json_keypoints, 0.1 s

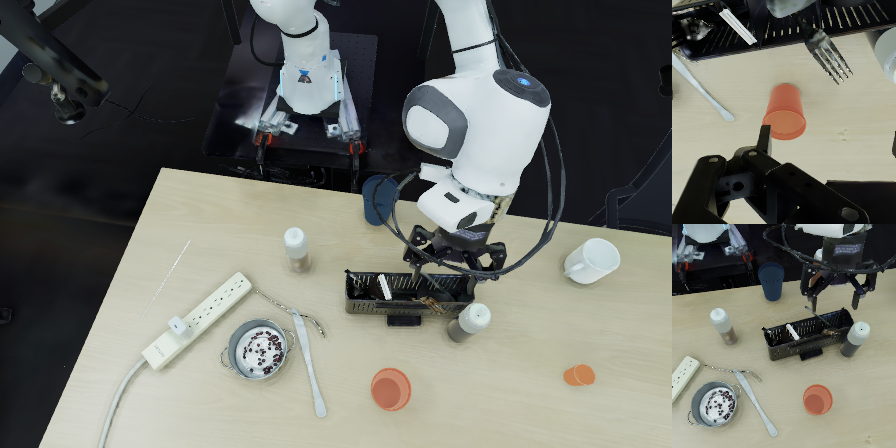R 574 314 245, 39 -7 -92, 12 99 -2, 87. Camera 817 164 893, -46 -5 -89, -11 99 0
{"arm": {"points": [528.0, 322.3, 354.9, 568.2, 261.0, 245.7, 580.6, 367.7, 243.3]}}

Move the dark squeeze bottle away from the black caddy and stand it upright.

{"arm": {"points": [517.6, 399.9, 313.5, 569.0, 339.2, 208.7, 580.8, 446.0, 207.8]}}
